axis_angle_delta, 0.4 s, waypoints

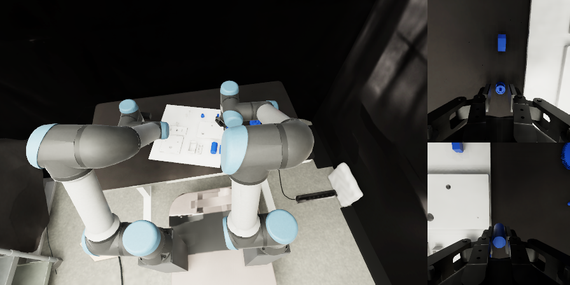R 528 -114 97, 0 0 -100, -21 -98 0, 15. L 534 334 27, 0 0 -100, -22 -98 0, 25. Camera -170 -14 1076, 53 -2 -85, -7 -100 -2

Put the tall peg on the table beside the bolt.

right position: -4.0 -13.7 -2.0; rotation: 0.01 -0.98 -0.19 0.4; gripper: 0.0
left position: 0.0 0.0 0.0; gripper: 2.5
